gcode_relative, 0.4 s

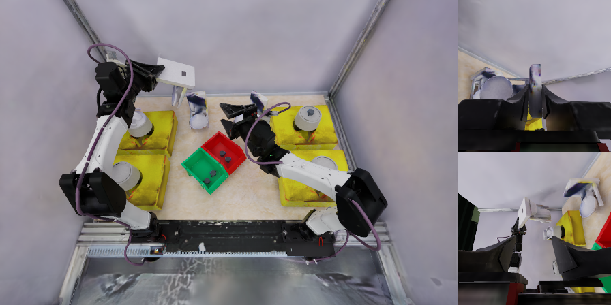R 361 10 309, 90 43 0, 0 1 -100, 81. L 500 242 390, 96 -29 -6, -8 -45 89, 24. Camera -111 -23 857, 49 3 -87, 0 -100 -3

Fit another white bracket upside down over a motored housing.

T1 G91 G1 X0.0 Y0.0 Z0.0 A0.0 B0.0 C0.0 S81.9
T2 G91 G1 X-36.7 Y-43.6 Z-57.7 A-12.3 B8.4 C-13.4 S0.0
